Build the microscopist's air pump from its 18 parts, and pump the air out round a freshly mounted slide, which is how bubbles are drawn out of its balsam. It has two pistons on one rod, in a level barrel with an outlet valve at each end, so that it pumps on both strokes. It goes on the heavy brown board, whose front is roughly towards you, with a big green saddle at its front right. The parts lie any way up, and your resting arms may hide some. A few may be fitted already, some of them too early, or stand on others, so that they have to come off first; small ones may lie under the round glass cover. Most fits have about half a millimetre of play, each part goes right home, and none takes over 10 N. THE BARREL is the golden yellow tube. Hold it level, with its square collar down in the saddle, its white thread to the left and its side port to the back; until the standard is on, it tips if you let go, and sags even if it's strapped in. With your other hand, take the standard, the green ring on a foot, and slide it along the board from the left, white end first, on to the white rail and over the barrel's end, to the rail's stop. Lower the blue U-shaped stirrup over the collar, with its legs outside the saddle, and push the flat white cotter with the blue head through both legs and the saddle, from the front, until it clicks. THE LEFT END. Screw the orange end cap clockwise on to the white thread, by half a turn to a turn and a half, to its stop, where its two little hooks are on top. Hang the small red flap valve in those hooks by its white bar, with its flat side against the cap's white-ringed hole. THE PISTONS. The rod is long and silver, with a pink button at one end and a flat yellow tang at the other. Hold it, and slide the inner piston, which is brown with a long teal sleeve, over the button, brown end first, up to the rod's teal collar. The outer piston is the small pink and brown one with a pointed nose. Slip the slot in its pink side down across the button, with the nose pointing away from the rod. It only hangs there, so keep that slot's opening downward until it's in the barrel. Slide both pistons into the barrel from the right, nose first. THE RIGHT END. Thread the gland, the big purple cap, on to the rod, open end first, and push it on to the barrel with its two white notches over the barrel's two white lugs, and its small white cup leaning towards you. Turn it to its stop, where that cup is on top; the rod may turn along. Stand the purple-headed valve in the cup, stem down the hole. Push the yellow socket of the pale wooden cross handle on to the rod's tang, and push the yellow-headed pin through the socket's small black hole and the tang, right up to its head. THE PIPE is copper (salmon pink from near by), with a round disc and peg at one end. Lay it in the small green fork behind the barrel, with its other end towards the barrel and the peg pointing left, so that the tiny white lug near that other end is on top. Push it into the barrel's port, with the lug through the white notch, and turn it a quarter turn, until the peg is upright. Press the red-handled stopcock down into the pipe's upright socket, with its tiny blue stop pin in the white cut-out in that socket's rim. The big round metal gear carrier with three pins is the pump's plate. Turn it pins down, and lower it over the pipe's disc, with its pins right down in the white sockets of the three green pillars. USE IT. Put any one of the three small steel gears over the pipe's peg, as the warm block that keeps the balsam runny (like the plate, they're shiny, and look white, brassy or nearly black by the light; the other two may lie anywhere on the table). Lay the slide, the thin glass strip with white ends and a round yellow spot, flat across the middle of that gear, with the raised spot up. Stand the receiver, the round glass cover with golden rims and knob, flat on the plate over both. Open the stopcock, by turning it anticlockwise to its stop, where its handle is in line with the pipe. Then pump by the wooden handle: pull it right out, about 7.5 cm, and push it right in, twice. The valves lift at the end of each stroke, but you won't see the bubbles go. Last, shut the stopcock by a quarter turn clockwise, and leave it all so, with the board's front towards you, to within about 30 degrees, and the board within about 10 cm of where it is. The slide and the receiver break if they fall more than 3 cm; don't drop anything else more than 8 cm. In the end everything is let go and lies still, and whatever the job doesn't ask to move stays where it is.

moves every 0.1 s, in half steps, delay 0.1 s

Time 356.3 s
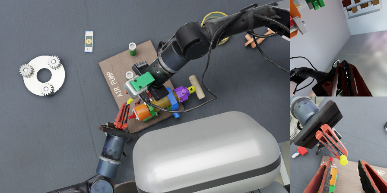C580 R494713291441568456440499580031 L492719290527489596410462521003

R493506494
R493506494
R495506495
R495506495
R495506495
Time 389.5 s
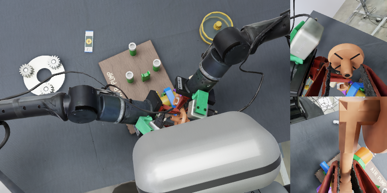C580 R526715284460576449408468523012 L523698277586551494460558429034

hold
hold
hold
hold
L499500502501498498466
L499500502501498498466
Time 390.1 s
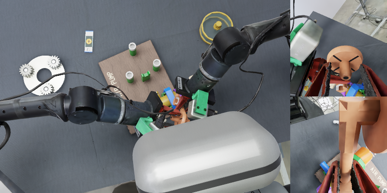C580 R526715284460576449408468523012 L523698277586550494461558429019

L500502500500500500481
L500500500500500500487
L500500500500500500487
L500500500500500500487
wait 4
R500500500500500500520
R500500500500500500520
R500500500500500500514
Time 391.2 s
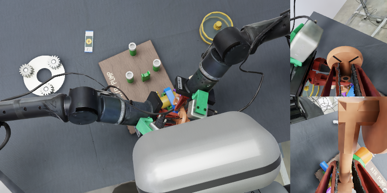C580 R526714284460576449408468523028 L523698277586550494461558429014

hold
hold
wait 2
R512482516
R523462531501502498500
R522438535
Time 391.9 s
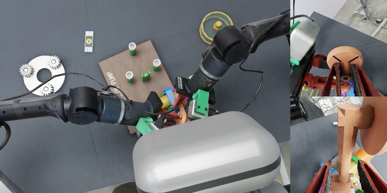C580 R527711285461576448408468523029 L523698277586550494461558429014

R520424526504502499500
R510448515
R506480510
R506500502
R504502499
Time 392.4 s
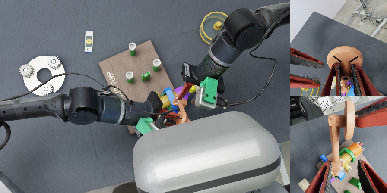C580 R529701289460577450408468523029 L523698277586550494461558429014

R504502501
R504500499
R504500501
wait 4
L492496500
L469488498
L447476498499500502490
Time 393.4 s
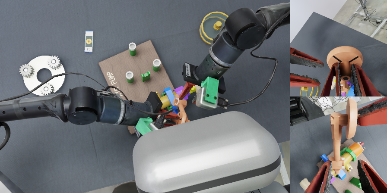C580 R529701289460577450408468523029 L522698275586550492460558429014

L432468499
L437462502
L453470504
L476484506
L491494504
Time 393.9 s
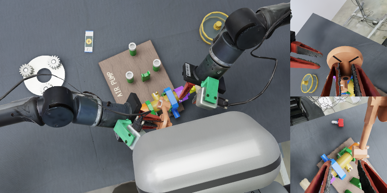C580 R529701289460577450408468523029 L511692274586550492460557428014

L498496501
L498498501
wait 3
L496500507496496499490
L491510520479490501490
L483522539460478504490
L476530560441468505490
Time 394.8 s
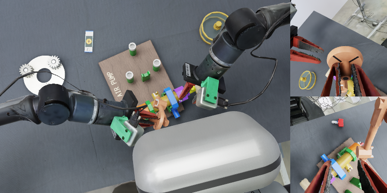C580 R529701289460577450408468523029 L508692278586551493466546418014

L472536565427464503490
L470538573417460501490
L468536574409458499490
L466532576404456495490
L466526576405458491490
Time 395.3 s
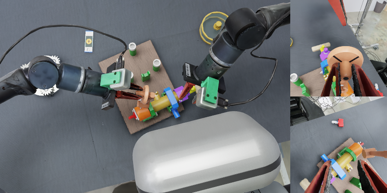C580 R529701289460577450408468523029 L499699296589544488500474404014

L467520572410460487490
L469516568417464484490
L472512561428470483490
L476510552440476484490
L482508537454484488490
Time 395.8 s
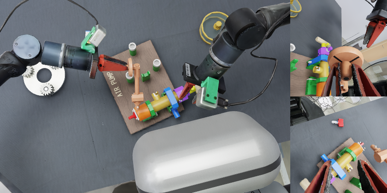C580 R529701289460577450408468523029 L490701312597524492516418445014

L490506522473490491490
L500506508489496495490
L504506501
L502506501
L502504501
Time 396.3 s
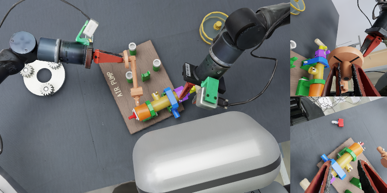C580 R529701289460577450408468523029 L489701315598520494515412455014

L502504501
L502502499
hold
L500508506496498499490
L501530519485492494490
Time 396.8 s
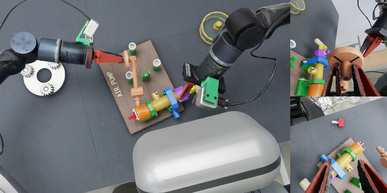C580 R529701289460577450408468523029 L489702315598519494515411457014

L505560535474486487490
L510590542465480483490
L516610541460476479490
L518620534460476479490
L519618522466478481490
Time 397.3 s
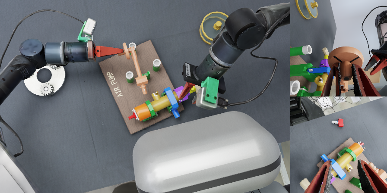C580 R529701289460577450408468523029 L488721326599505510507401487014

L520598511473482485490
L518566503482490491490
L513530497493498496490
L507506498
L502496501
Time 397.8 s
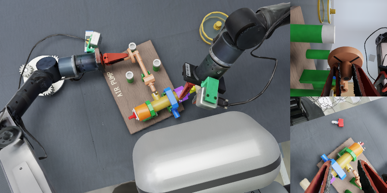C580 R529701289460577450408468523029 L491736327598500519500400501014

hold
hold
L499500502
L500504500
L502506501
L502508499
